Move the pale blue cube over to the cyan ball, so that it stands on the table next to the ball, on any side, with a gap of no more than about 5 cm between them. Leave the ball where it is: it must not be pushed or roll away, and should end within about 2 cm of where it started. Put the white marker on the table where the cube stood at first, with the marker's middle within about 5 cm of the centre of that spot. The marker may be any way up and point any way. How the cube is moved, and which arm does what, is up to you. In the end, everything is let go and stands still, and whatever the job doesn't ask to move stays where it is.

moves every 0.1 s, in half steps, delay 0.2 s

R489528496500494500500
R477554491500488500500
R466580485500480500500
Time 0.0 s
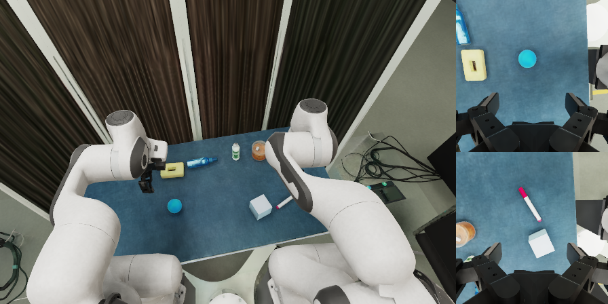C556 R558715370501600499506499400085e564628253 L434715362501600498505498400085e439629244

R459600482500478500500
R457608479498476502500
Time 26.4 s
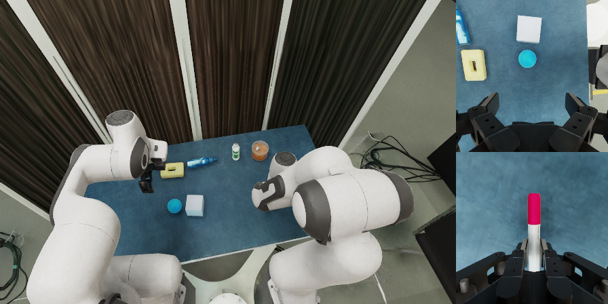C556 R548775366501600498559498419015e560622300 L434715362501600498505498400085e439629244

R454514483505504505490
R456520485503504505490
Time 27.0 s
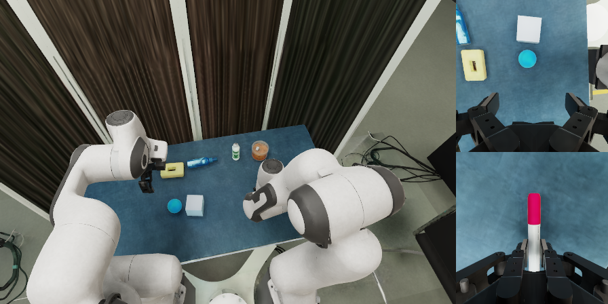C556 R538777362501600499559499419015e557622302 L434715362501600498505498400085e439629244

R484528499
R485522501
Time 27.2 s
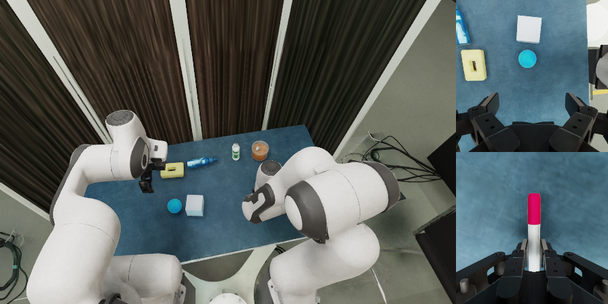C556 R537779362501600500559499419015e556622304 L434715362501600498505498400085e439629244

R487520504
R487518506
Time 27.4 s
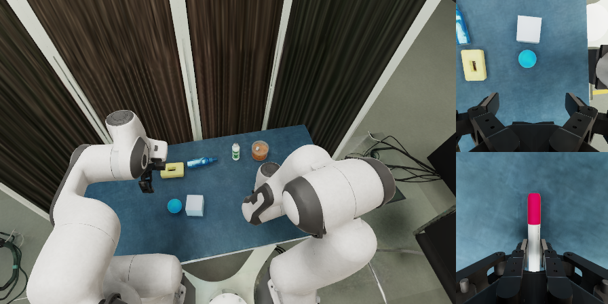C556 R537781361501600499558499418015e555623307 L434715362501600498505498400085e439629244

R488518508
R488512510
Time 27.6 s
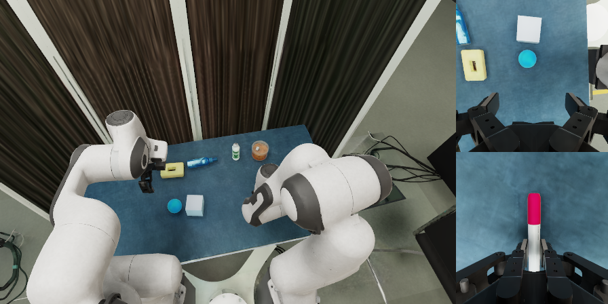C556 R537782361501600499557499418015e555624309 L434715362501600498505498400085e439629244

R490508510
R489504512
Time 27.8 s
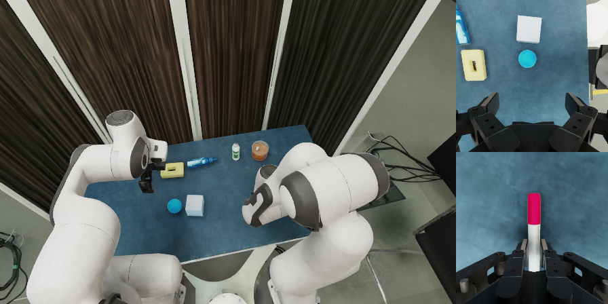C556 R537784360501600499557499418015e554624310 L434715362501600498505498400085e439629244

R489502514
R489500514
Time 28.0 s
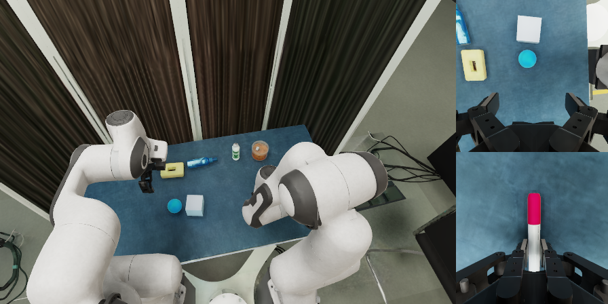C556 R537784360501600499557499418015e554624311 L434715362501600498505498400085e439629244

R489500514
R492502511
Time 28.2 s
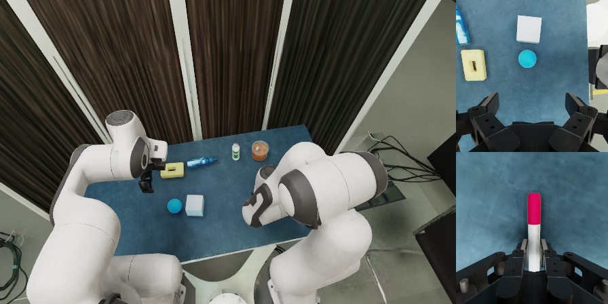C556 R537784360501600499557499418015e554624311 L434715362501600498505498400085e439629244

R495502507
R497502504
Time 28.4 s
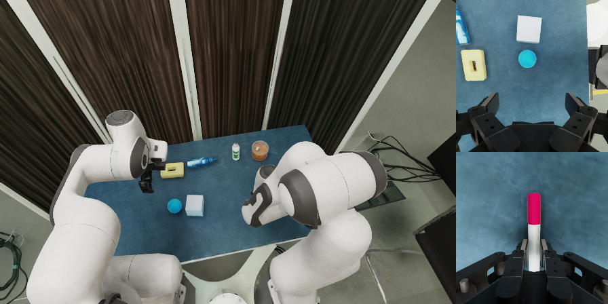C556 R536784361500600500557500418015e554624311 L434715362501600498505498400085e439629244

hold
hold
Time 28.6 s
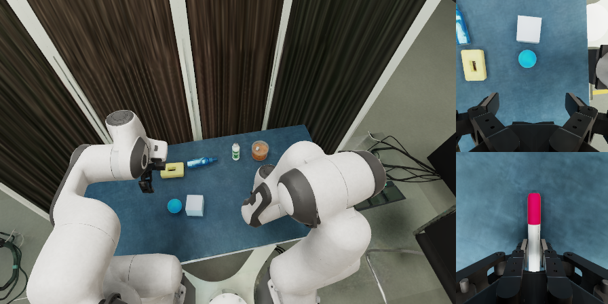C556 R535784362500600500557500418015e554625312 L434715362501600498505498400085e439629244

R500500498500500500540
R500498498500500500540
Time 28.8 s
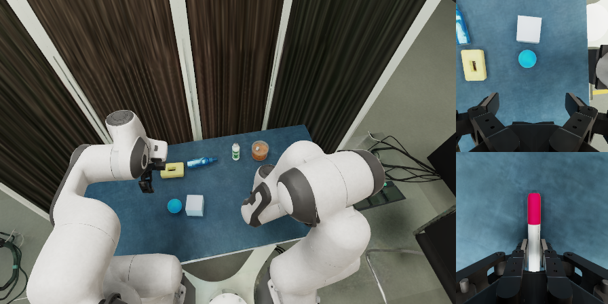C556 R535784362500600500557500418015e554625312 L434715362501600498505498400085e439629244

R500498498500500500540
R500498498500500500540
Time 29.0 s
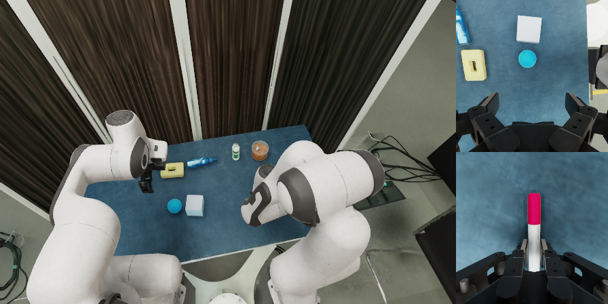C556 R535784362500600500557500418020e554625312 L434715362501600498505498400085e439629244

R500454500500500500540
R500410500500500500534
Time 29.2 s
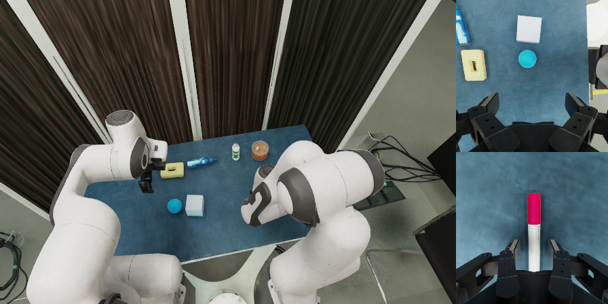C556 R535784362500600500557500418045e554625312 L434715362501600498505498400085e439629244

R499366504500500500522
R498334508504498503509
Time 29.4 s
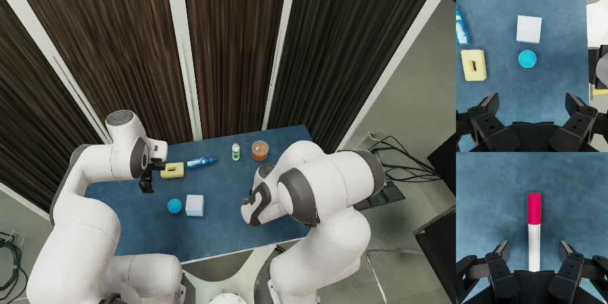C556 R535784362500600499557499418069e554624310 L434715362501600498505498400085e439629244

R500364502506498503500
R500410492505498505500
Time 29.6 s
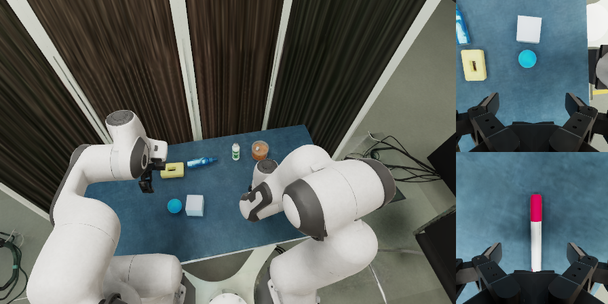C556 R535776363502600498556498417085e556622301 L434715362501600498505498400085e439629244

R502458482
R501492476
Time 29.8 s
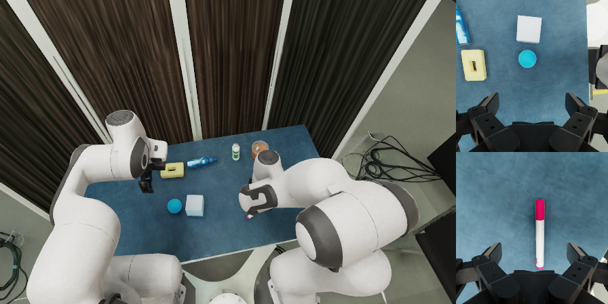C556 R535765366502600501556500417085e560621289 L434715362501600498505498400085e439629244

R503504474495496503500
R500504478495496503500
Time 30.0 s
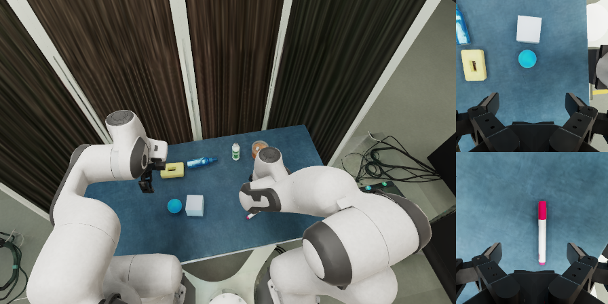C556 R535761366501600502556501417085e561621283 L434715362501600498505498400085e439629244

R499500484
R500496490
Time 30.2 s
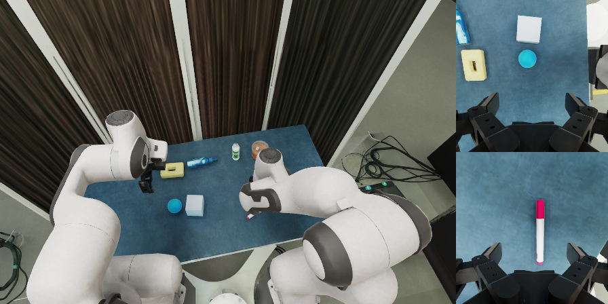C556 R535762365501600501557501418085e561621283 L434715362501600498505498400085e439629244

R501494496
R502494498
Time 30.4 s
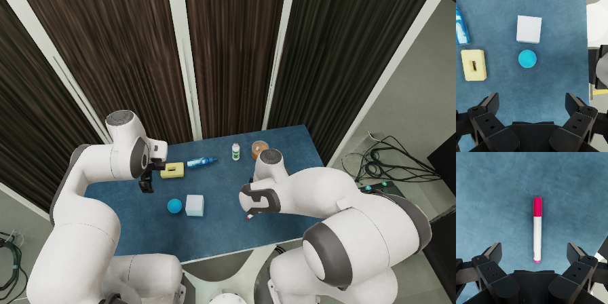C556 R535763363500600500557500418085e561621283 L434715362501600498505498400085e439629244

R502494500
R502494500
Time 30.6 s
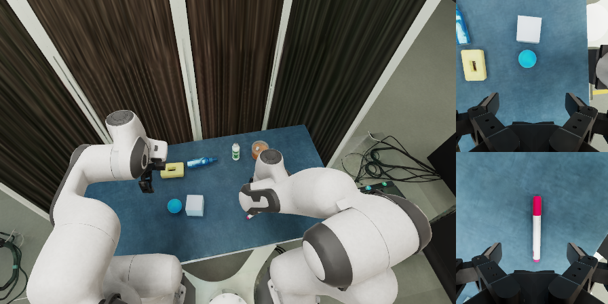C556 R535763363500600500558500418085e561621283 L434715362501600498505498400085e439629244

hold
hold
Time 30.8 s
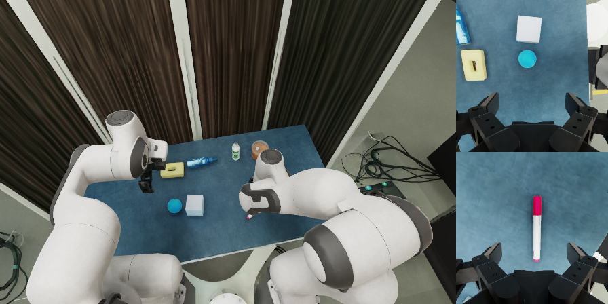C556 R535762363500600500558500418085e561621282 L434715362501600498505498400085e439629244

hold
hold
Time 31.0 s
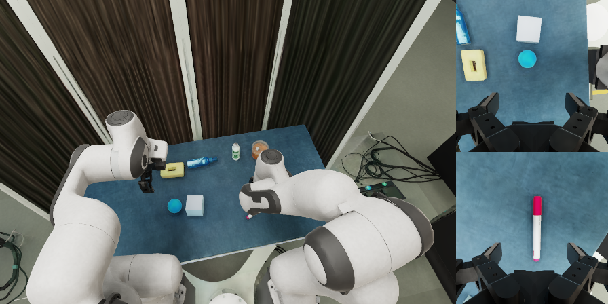C556 R535762363500600500558500418085e562621281 L434715362501600498505498400085e439629244

hold
hold
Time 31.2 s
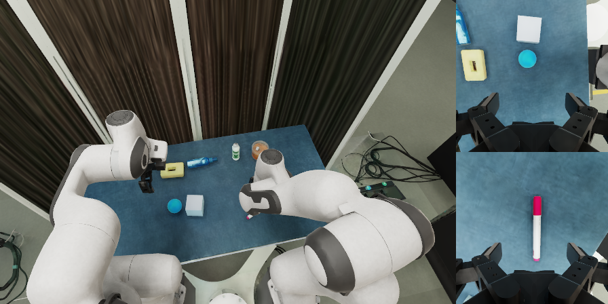C556 R535762363500600501558501418085e562621281 L434715362501600498505498400085e439629244

hold
hold
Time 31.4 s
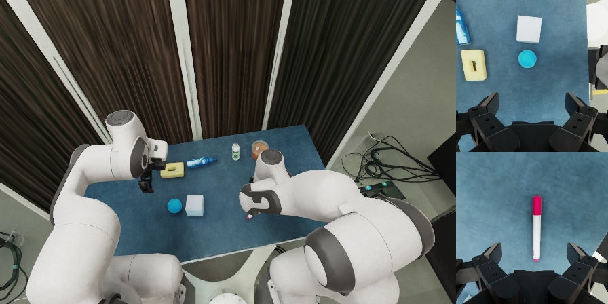C556 R535762363500600501558501418085e562621281 L434715362501600498505498400085e439629244

hold
hold
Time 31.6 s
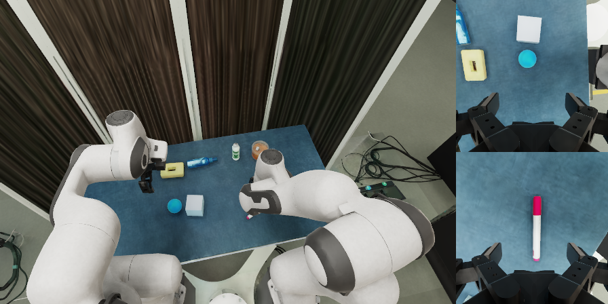C556 R535762363500600501558501418085e562621281 L434715362501600498505498400085e439629244

hold
hold
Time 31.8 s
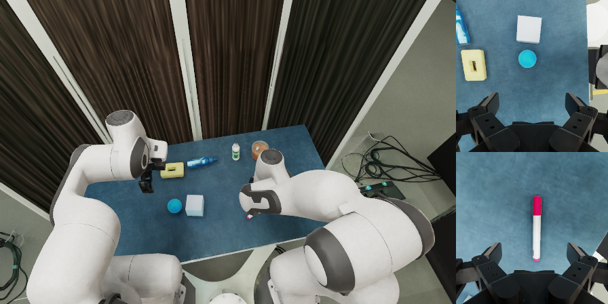C556 R535762363500600501558501418085e562621281 L434715362501600498505498400085e439629244

hold
hold
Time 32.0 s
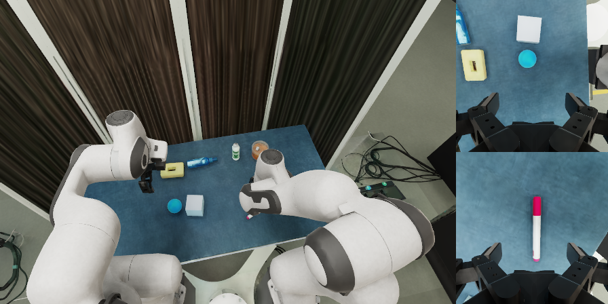C556 R535762363500600501558501418085e562621281 L434715362501600498505498400085e439629244

hold
hold
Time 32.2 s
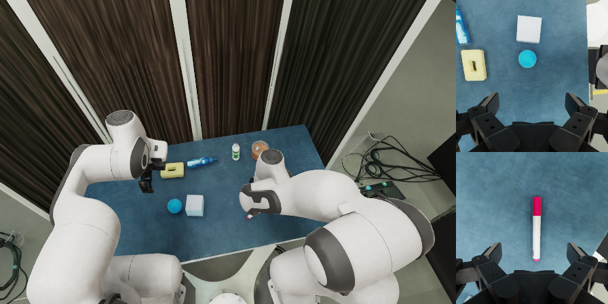C556 R535762363500600501558501418085e562621281 L434715362501600498505498400085e439629244

done
